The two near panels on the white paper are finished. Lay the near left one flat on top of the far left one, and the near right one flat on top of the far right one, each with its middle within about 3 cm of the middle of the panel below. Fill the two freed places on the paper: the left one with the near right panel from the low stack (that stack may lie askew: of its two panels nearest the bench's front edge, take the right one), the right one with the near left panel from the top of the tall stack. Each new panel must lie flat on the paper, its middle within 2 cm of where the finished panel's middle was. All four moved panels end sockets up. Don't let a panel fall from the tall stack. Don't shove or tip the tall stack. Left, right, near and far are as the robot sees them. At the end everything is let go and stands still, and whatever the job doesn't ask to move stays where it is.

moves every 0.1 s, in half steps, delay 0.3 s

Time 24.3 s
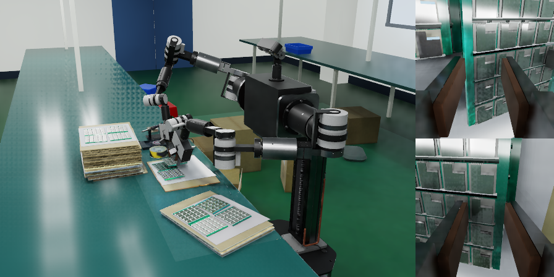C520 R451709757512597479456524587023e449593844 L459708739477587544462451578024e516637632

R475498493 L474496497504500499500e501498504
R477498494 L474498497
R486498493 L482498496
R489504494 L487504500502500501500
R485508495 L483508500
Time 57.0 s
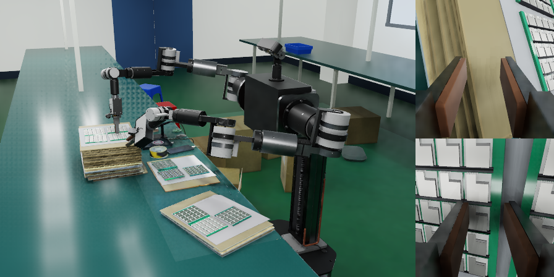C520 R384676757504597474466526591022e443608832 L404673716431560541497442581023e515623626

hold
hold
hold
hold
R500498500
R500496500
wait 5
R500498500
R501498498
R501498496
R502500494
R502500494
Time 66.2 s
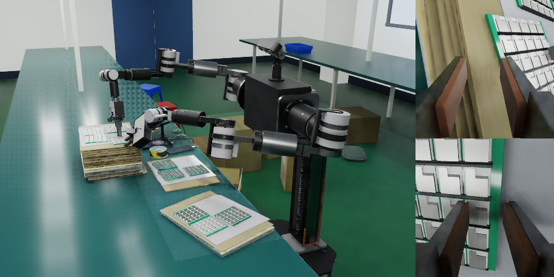C520 R390675744509597479462522590022e443608818 L402673715431560541497442581023e515624627

R500502500 L498502499
R500504500 L498502499
R501504498 L498500499
R501502496
Le501488503
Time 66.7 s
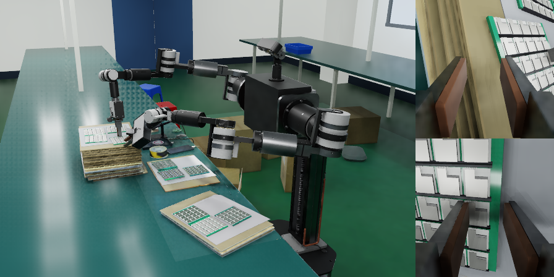C520 R390676744509597480462522590022e443608817 L402673715431560541497442581023e515624627

R501500496 Le501488503
R501500496
R501500496
R502500494
R502502494
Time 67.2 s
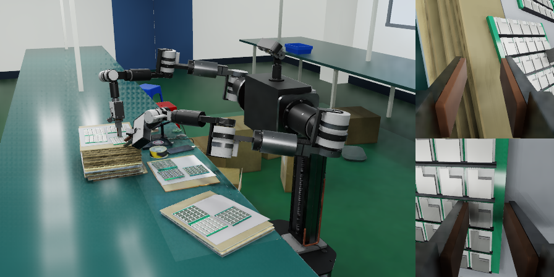C520 R390676743509598480462522590022e443608817 L402673715431560541497442581023e515623627

R502502494
R502500494
R501500496500498500500
R501500496
R502500494
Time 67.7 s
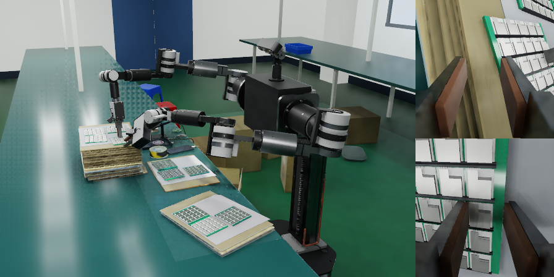C520 R390676742509598480462522590022e443608816 L402673715431560541497442581023e515623627

R502500494
R501500496
R501502496500498500500
R502502494
R502500494
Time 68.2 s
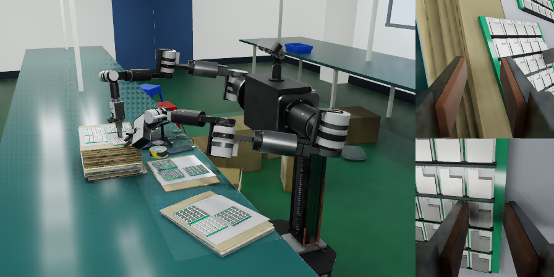C520 R391676741509598480461522590022e443608815 L402673715431560541497442581023e515623627

R502500494
R502500494
R501500496
R499500496 Le501490503
R500500494500498500500 Le501488503
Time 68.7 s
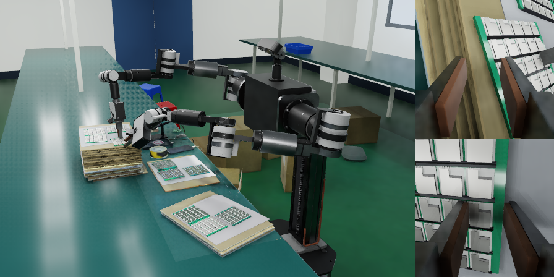C520 R391676740509598480460522589022e444608814 L402673715431560541497442581023e516623628

R502500494
R501502496
R501502496
R501500496
R502500494
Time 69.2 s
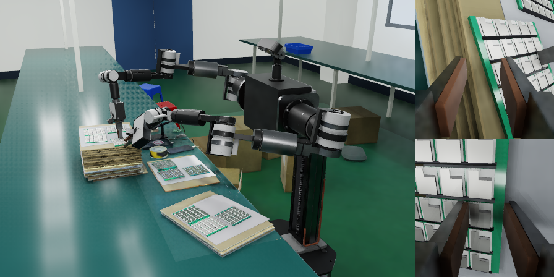C520 R392676739509598480460522589022e444608813 L402673715431560541497442581023e516622628

R502500494500498500500
R502500494
R501502496
R501502496
R502500494500498500500
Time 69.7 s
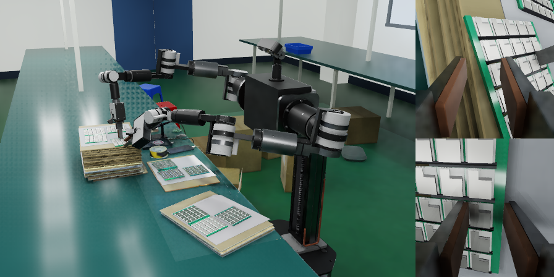C520 R392676737510598480459522588022e444608811 L402673715431560541497442581023e516621628

R502500494
R502500494
R502500494
R501502496
R501502496500498500500
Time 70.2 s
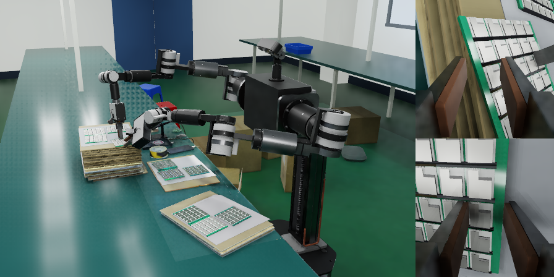C520 R392676736510598480458522588022e444608810 L402673715431560541497442581023e516621628

hold
R501500496
R501500496
R501500496
R501500496
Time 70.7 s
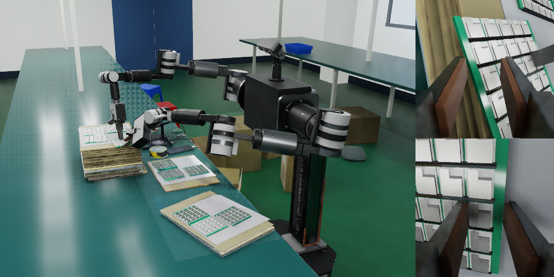C520 R393676735510598481457522588022e444608810 L402673715431560541497442581023e516621628

R501500496
R501500496
R501500496
R501500496
R502502494 Le501490504
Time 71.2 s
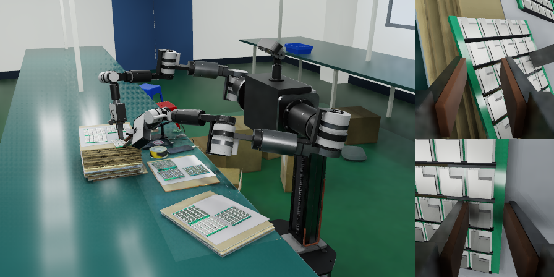C520 R393676735510598481457522588022e444608809 L402673715431560541497442581023e516621628

R502502494 Le501490504
R504500495
R500500500
hold
hold
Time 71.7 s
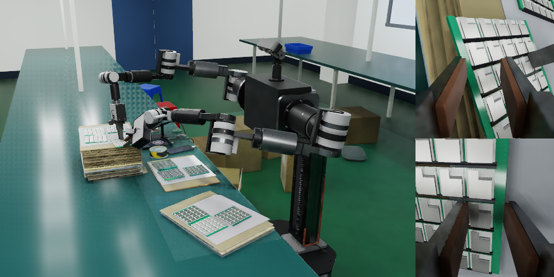C520 R393676734510598481457521588023e444608808 L402673715431560541497442581023e516620628

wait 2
R503500497
R503498497 L499498502
R501496496 L499496504
R501494496 L499494504
R501482496 L499484502
R502472494 L499472502
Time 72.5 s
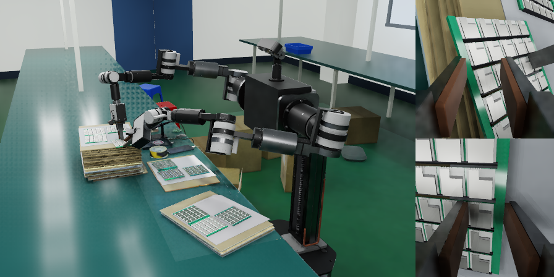C520 R393676734510598481457521588023e444608808 L401673715431560540497442581023e516620628

R502482494 L499482502
R503494497 L499494502
R503498497
hold
hold
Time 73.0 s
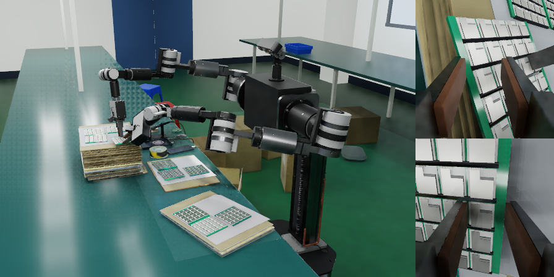C520 R393672734510598481458521588024e445606808 L401669715431560540497442581024e516618628

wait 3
R512498502 L512500509
R523498506498502499500 L523500513
R526498510 L526498511
R526498510500504500500 L526498511
R526498510 L525498513
R526498510498502499500 L525498513
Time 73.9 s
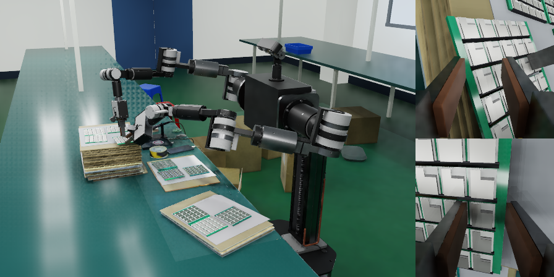C520 R396672735510598481458521588024e444606812 L404669717431560540497442581024e516616628

R526498510498504499500 L525498513
R521498506 L520498509
R521498506 L520498509501502498500
R526498510 L523498513
R526498510 L525498513
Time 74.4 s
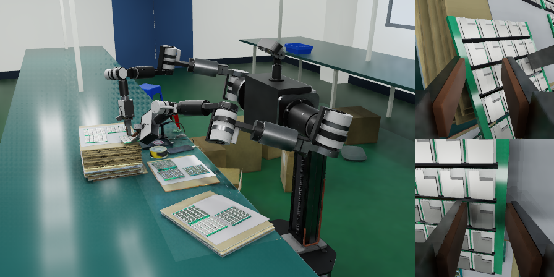C520 R403672738509598481461521590024e444604822 L411669720431560540497442581024e517609627

R526498510 L525498513
R526498510 L525498513
R526498510 L525498513
R527498508 L526498511e503490499
R523498506 L522498510e501496496
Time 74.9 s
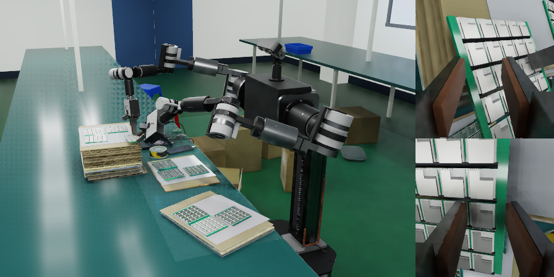C520 R409672741509598481462521590024e444603829 L417669722432561541497442581024e518604627

R523500508497502501500 L521500512
R524500509 L523500513
R526500510 L525500513501500498500
R526500510 L525500513
R526500510 L525500513
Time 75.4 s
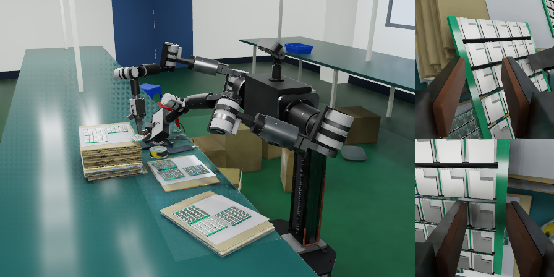C520 R416672744508598480462522590024e444602835 L423670725432561541497442581024e520600627

R526500510 L525500513
R526500510 L525500513e503496499
R521500507 L521500512e498504495
R521504507 L521504512
R523506506 L523506513501502498500
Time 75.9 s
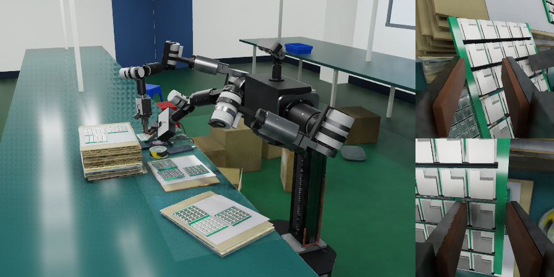C520 R423673747508598480462522590024e445601841 L430670728432562541496442581024e521595629

R524506509 L525506513
R524506509 L525508513
R524506509 L525508513
R524506509 L525506513e498506499
R526506510 L525506513e496512494
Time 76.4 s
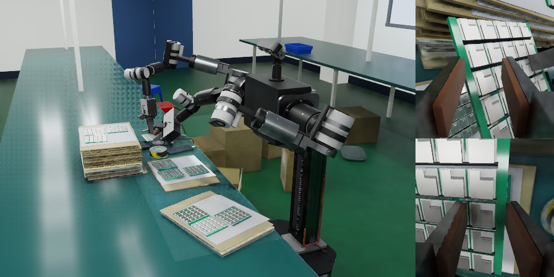C520 R429674750508598480462522590024e446601846 L436672731433562541496442581024e522594630

R521506507 L519506511
R517510506 L517510511503500499500
R519514505498502499500 L519514511
R521516506 L519516511
R521518507 L519518511e491522495
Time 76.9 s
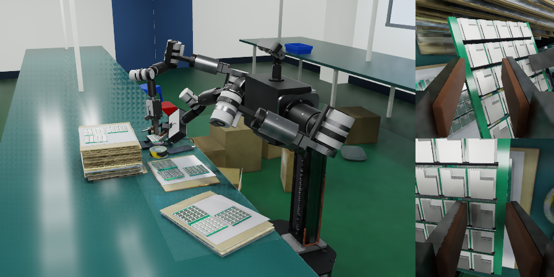C520 R435677752508598480462522590024e447601850 L442674733433562541496442581024e522595631

R521518507 L519518511e488530491
R521516507 L521518512
R519516507 L521516512
R516514504 L516514510501502498500
R516516504e504494508 L516516508e492526493
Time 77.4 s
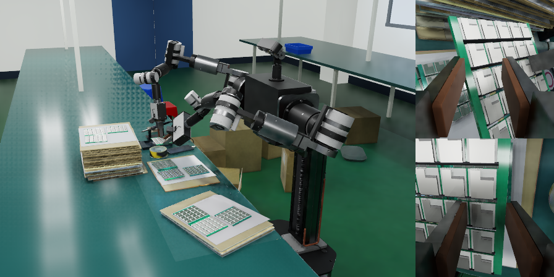C520 R440681755508597479463522590025e448602853 L447679736433562541496442581024e521598631

R518518504e503496510 L516518508e490534492
R519518507 L517520511
R519520507 L519520511
R519520507 L517520511
R517520506 L517520511e491536497
